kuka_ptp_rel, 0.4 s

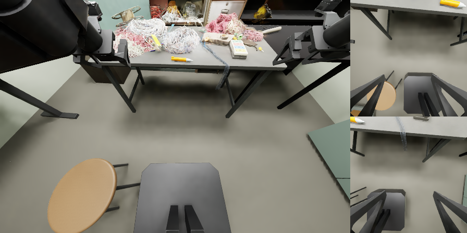R joints -61 67 48 -113 -71 -39 88, 545 -368 203, 42 1 -91, 1 -100 -1, 99. L joints 89 -51 -84 124 76 73 -82, 545 234 205, 42 1 -91, 1 -100 -1, 99. Torso joints 140. Base. Camera 219 27 396, 51 1 -86, -1 -100 -1

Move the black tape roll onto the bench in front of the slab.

R: GRIP(99.9)
SET_base({forward 19.7, left 3.0, turn_left 0.00})
